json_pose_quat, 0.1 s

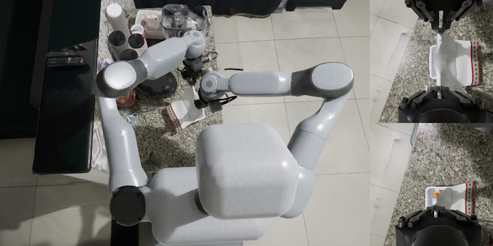R 413 -34 222, 13 5 -99, -35 94 0, 8. L 523 4 221, -13 -4 -99, -35 94 0, 8. Camera -24 58 1352, 31 -1 -95, -5 -100 -1
{"right": {"position": [0.413, -0.034, 0.222], "rotation": [0.070, -0.179, 0.981, 0.013], "gripper": 0.008}, "left": {"position": [0.523, 0.004, 0.221], "rotation": [0.069, 0.177, -0.982, 0.010], "gripper": 0.008}}

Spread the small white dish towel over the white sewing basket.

{"right": {"position": [0.415, -0.042, 0.215], "rotation": [0.068, -0.177, 0.982, 0.013], "gripper": 0.004}, "left": {"position": [0.526, -0.004, 0.216], "rotation": [0.069, 0.178, -0.982, 0.011], "gripper": 0.004}}
